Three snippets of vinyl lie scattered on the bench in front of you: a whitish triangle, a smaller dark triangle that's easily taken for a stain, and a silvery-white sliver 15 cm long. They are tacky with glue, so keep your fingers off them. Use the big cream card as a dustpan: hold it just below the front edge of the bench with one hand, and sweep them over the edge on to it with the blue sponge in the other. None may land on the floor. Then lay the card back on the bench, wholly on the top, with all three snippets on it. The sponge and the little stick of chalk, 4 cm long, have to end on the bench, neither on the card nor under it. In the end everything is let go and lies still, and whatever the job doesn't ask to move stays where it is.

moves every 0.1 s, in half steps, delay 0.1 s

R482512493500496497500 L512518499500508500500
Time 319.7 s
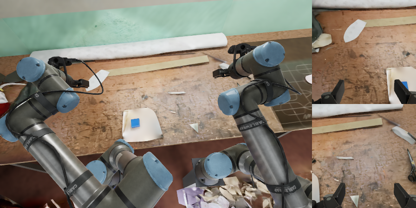C559 R581655384496587549600502505088 L400659371498588547600498508088

R466526485502494496500 L523534498500518500500
R432550469506486491500 L546568495498534501500
R413566460508484487500 L560588493500546503500
R389580451508478484494 L573610491500556503500
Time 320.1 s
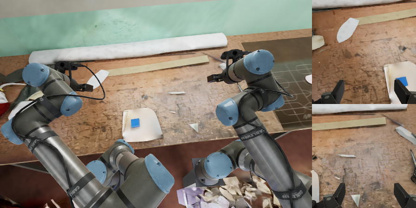C559 R573662380497587550599498510088 L406667371504589546600499494088

R382586448508478484494 L577616490500560503500
R375590446508474484491 L580620490498562501500
R375590446511476484500 L582620489498562501500
R377590445510476483494 L580620490498562501500
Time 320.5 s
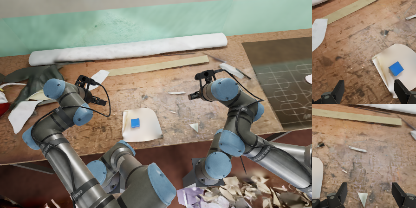C559 R551678371498584554596486524080 L420689369520589541590500457088

R375590443510476483500 L582622489500560503500
R377592442510474483494 L580622490500560503500
R380594440510474483500 L580622488498562501500
R395596429513472480492 L579622489498562501500
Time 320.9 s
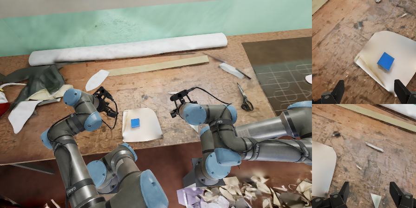C559 R528695360498581559589474538074 L435711367532590530567501426088

R408598419515468476495 L580622488498562501500
R428602404520458470488 L576616488498558501500
R445602396524452465493 L570610487498556501500
R459602388527450463487 L553584491498542501500
